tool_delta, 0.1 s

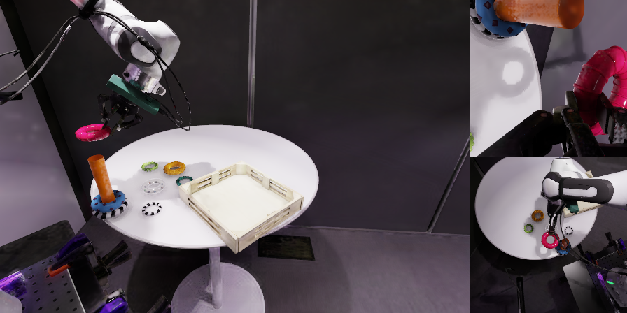R -385 282 694, -61 78 -13, -76 -63 -19, 23. Camera 528, 0 48 88, 100 0 0

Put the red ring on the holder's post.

R551506487500501500477
